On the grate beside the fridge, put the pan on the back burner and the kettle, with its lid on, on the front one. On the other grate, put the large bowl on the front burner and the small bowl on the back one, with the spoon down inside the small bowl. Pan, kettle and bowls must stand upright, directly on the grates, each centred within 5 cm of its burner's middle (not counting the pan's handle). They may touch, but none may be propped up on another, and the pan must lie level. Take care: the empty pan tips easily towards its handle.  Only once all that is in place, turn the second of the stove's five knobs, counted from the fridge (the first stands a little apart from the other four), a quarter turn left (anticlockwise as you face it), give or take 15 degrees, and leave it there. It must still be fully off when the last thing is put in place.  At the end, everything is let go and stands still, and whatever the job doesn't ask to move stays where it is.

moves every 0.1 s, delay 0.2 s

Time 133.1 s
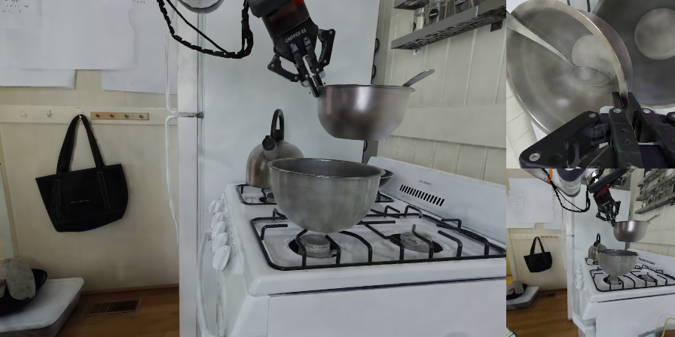C511 R533490388551585515414551504008e383439354

R604524525500521499492
R593535519499519500492
R569538511499516500492
R546543504498513501492
R527536498498509501492
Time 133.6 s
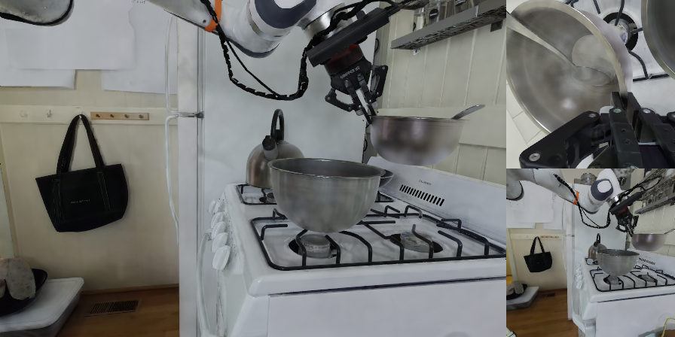C511 R564503399553585504418550526008e413454363

R517527495497507500492
R513508494497505499492
R512495494497504497492
R511489495498503497492
R511488495498502497492
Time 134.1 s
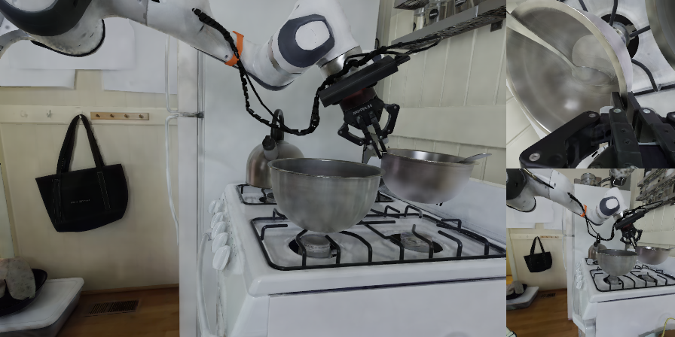C511 R571520400550587500418547533008e423464367

R511489494498502497492
R511490494497502497492
R510491495498501498492
R507494498
R504498499
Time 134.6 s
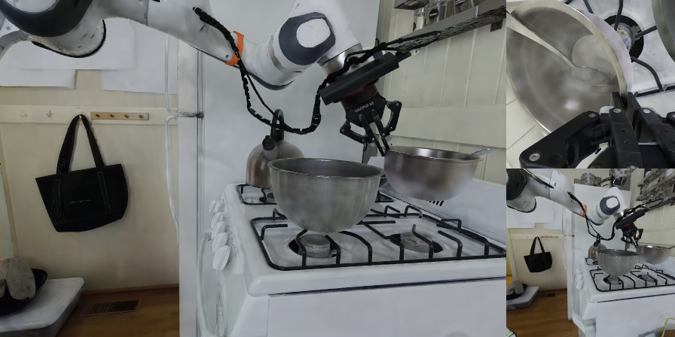C511 R572518399551586498420549534008e424464367

hold
hold
R498500499
R498500499
R498499500
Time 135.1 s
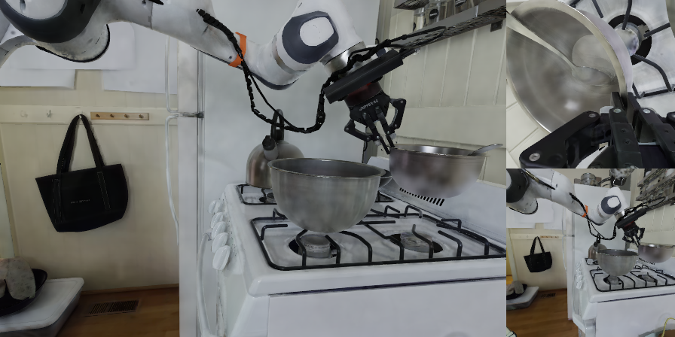C511 R574517399552585497421550534008e425466367

R498500500
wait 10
R498507501499504500492
R497515503499508500492
R497524504498512500492
R498531505497515500492
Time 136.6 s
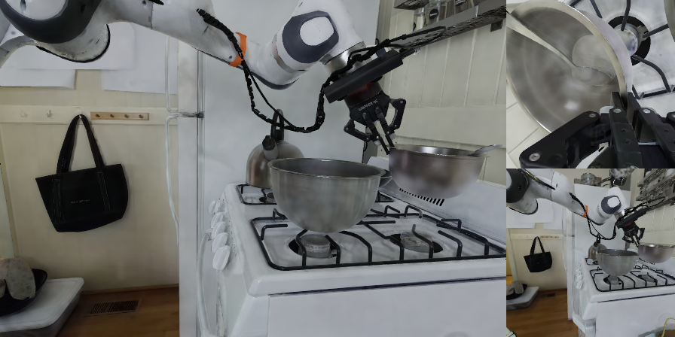C511 R574517399552585497420550534008e425466367

R501532504498512500492
R503530502498509499492
R505522499499505499492
R506515497499503498492
R506509497
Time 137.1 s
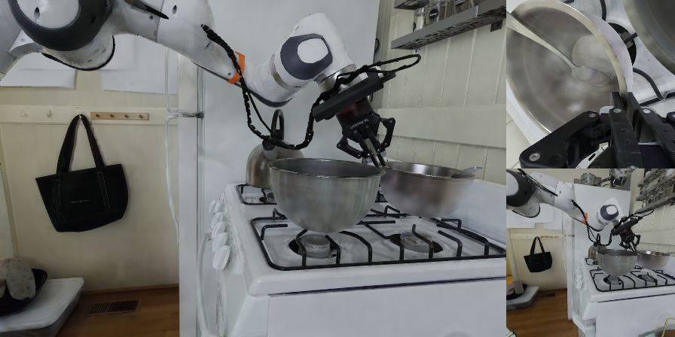C511 R571528402549586488424549544008e426468371

R506507498500501497492
R507505500500501497492
R507503500500501497492
R506503500500501497522
R506503500500501497522
